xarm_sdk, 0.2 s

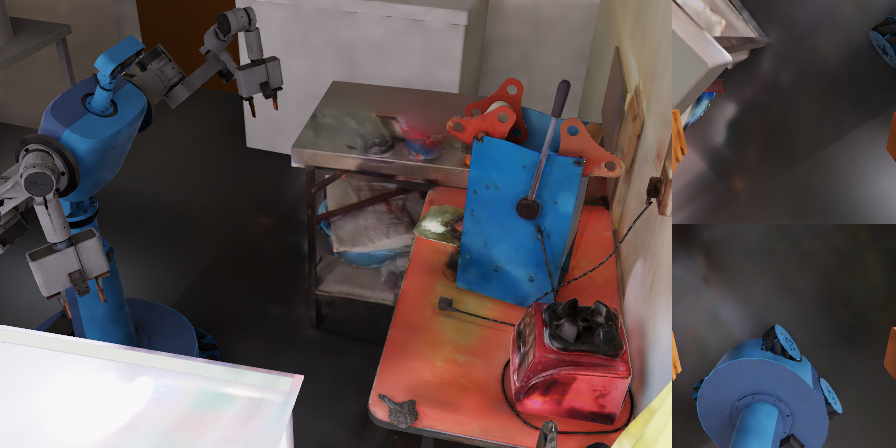R 386 -484 240, 11 1 -99, -61 -79 -8, 68. L 384 487 236, 11 0 -99, -64 -77 -7, 68. Base. Camera 1243 -1443 1245, -25 79 -56, 95 31 0
right.set_servo_cartesian([386.3, -483.7, 239.8, -175.5, -4.8, -38.1])
right.set_gripper_position(850)
left.set_servo_cartesian([384.3, 486.8, 236.4, -175.9, -4.5, -40.2])
left.set_gripper_position(850)
base.move(0.0, 0.0, 0.0)

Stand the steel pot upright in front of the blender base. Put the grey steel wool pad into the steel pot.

base.move(8.5, -5.7, 0.5)
